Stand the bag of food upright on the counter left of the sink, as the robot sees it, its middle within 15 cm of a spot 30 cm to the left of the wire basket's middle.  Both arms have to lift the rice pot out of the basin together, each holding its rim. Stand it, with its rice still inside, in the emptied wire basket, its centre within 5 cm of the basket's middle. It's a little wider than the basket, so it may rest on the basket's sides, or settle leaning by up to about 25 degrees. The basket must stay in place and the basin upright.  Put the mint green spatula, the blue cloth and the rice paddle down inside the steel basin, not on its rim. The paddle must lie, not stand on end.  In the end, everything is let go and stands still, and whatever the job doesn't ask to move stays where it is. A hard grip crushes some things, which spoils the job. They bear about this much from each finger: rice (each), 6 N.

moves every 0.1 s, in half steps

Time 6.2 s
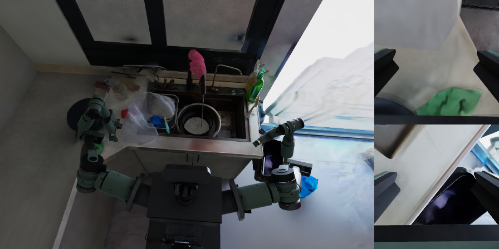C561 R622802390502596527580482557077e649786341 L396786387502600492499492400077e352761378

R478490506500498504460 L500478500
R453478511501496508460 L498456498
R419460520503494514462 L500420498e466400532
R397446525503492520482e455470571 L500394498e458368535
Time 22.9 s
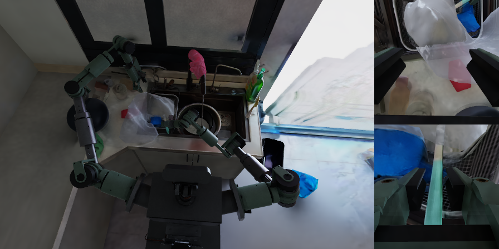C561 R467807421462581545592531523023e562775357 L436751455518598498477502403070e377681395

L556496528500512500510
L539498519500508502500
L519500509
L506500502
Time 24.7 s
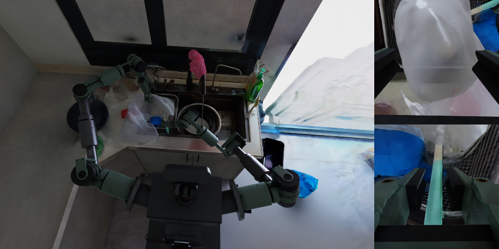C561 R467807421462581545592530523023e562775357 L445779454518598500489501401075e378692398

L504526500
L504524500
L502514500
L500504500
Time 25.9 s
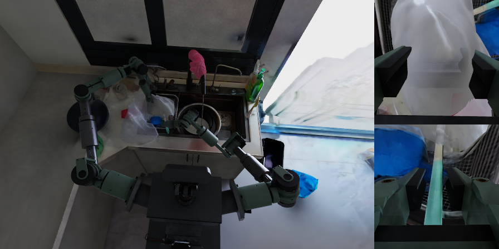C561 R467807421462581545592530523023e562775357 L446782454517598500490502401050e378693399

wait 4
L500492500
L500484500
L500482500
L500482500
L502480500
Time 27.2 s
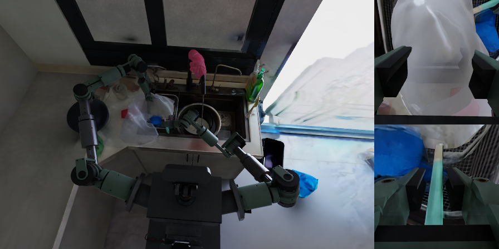C561 R467807421462581545592530523023e562775357 L445778453517599499490501401050e378691398

hold
L500488502
L500478500
L502474500
L502474500
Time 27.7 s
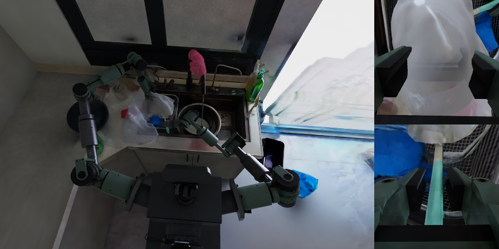C561 R467807421462581545592530523023e562775357 L445775453517599499490501401050e379690398

L500474502
L500476500
L500488500
hold
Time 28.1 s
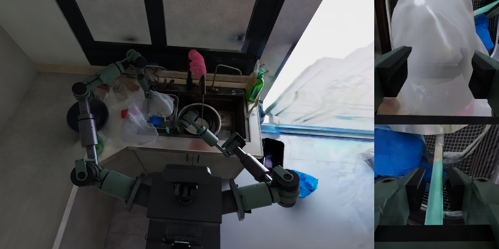C561 R467807421462581545592530523023e562775357 L445771453517599499490501400050e379688397

hold
hold
R500500500500500500493 L500478500
R500500500500500500493 L500456500
R500500500500500500487 L479442491
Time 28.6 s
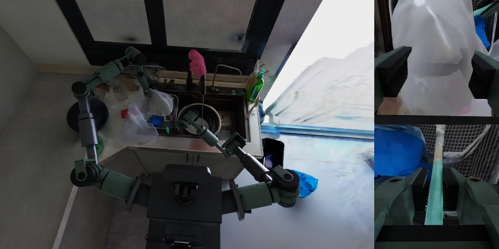C561 R467807421462581545592530523015e562775357 L444765453517599499490501401050e378686396

R500500500500500500490 L459436483
R500500500500500500491 L430458475
R500500500500500500491 L412486470
R500500500500500500495 L403498467
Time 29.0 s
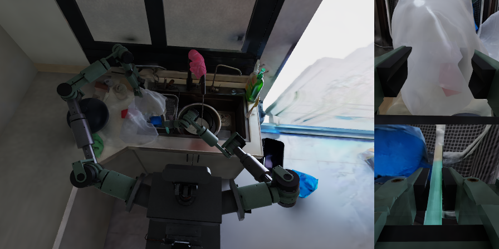C561 R467807421462581545592531523013e562775358 L430758447517599499489501401050e365683391

R500500500500500500495 L403500465
R504478494506496500495 L403498467
R507454489514492501490 L404498469
R521430481522484502490 L406500472
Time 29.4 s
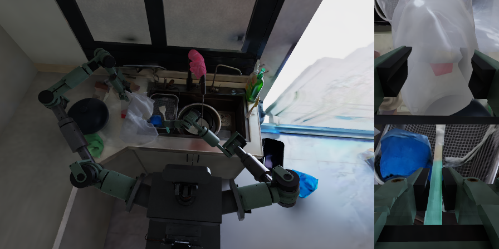C561 R468800419459577549591529530013e566776358 L410758440517599499490501401050e347685382

R532414472526478502490 L408500476
R563434460522470502490 L409500482
R587460450516462501490 L411500486
R607490447510458499490 L429518491
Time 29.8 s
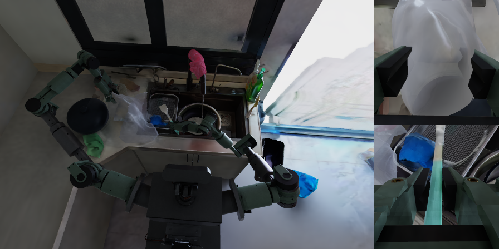C561 R481788409446569548580524556013e583781361 L391758436517599499490501401050e336688374

R610502442506456500490 L445536494
R616510444504458500490e631540477 L472542498
R614510444504456500490e628532469 L490542501
R614510442504456498490 L498536500
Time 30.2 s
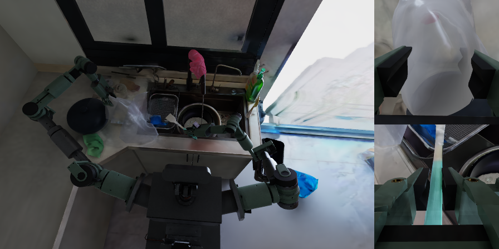C561 R505789397433568530556520580013e611788357 L386767436517599499490501401050e332691372

R614508442504458498490 L500528498
R614508442504458500490 L500514498
R614510442504456500490 L500504500
R601520453502464500490
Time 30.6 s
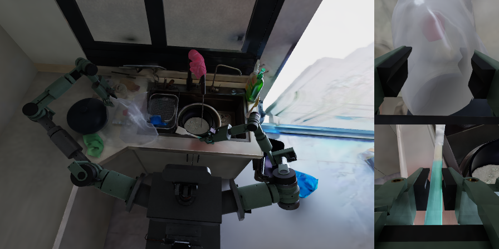C561 R528791385427568509527516595013e636788349 L387768436518598500489502401050e332692371

R588532464502474500490e573504447
R568544475500482498490e550512444
R551550486498488500490
R530544492
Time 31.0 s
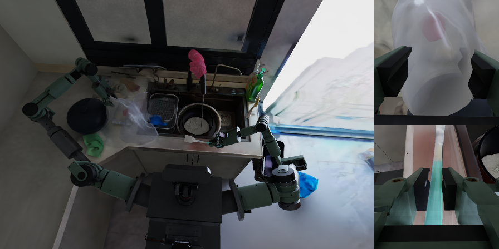C561 R541800380427568500514515598013e646789339 L387768436518598500489502401050e332692371

R514538497
R504520498
R502506498
hold
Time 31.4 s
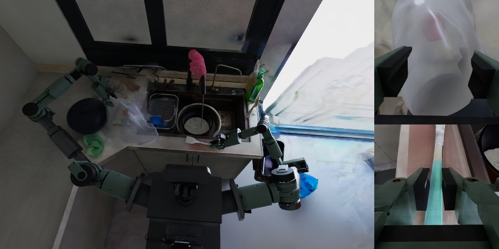C561 R542803380427568500515516598013e648790336 L387768436518598500489502401050e332692371

hold
hold
R500500500500500500517 L498502500498500500527
R500500500500500500517 L498502500498500500527
R500500500500500500515 L500502498500498500525
